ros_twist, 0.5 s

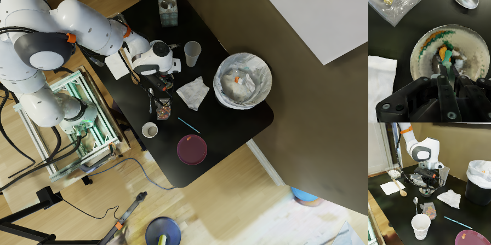R 500 -56 83, -3 2 -100, -29 96 3, 10. Camera 383 -440 1104, 8 10 -99, 86 -52 2

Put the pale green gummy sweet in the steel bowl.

twist: {linear: {x: -0.001, y: 0.003, z: -0.086}, angular: {x: -0.01, y: 0.01, z: 0.00}}
gripper: {position: 0.000}
